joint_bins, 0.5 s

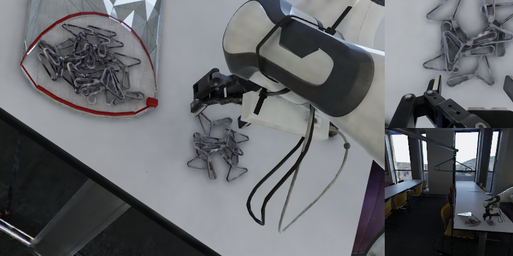R joints -27 56 2 -77 -1 131 -12, 657 -311 11, -2 2 -100, 22 97 1, 84. Camera 302 210 696, 38 -52 -76, -22 -85 47

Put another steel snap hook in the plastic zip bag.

128 129 128 128 128 129 128 243
